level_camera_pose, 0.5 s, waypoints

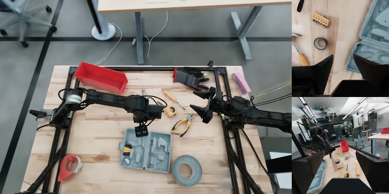R 214 805 371, -94 -5 33, 31 25 92, 80. L -48 951 307, 0 100 1, 17 1 -99, 57. Camera 1014, -1 90 43, 100 2 0
R554701343406495533531525592080 L488738327500600501517501401057

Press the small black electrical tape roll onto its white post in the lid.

L491738347500600501531501405057
